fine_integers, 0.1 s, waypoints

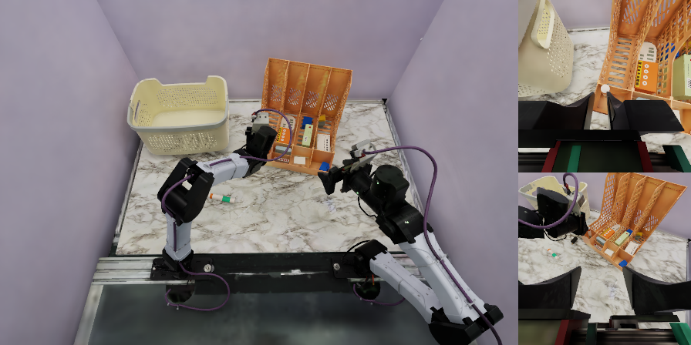R 235 -182 268, 87 44 -23, 46 -89 0, 85. L 454 49 117, 91 3 -41, 1 -100 -5, 27. Camera -173 45 944, 50 -1 -86, -1 -100 0
23529,-18162,26754,-21966,-5324,-17403,8510,45435,4915,11715,-25949,309,-16850,2719

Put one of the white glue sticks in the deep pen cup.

21060,-19346,23818,-23441,-5698,-15786,8620,43380,6488,16184,-25839,-29,-17628,2612
